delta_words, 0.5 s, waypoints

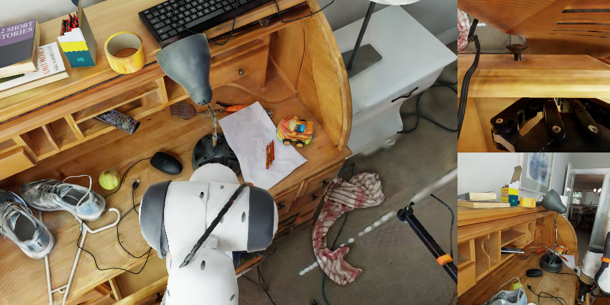R -49 1269 361, -3 100 5, -88 0 -47, 12. Camera 1311, 0 87 49, 100 0 0

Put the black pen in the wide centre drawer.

R near 1 tipaway 0 open 18
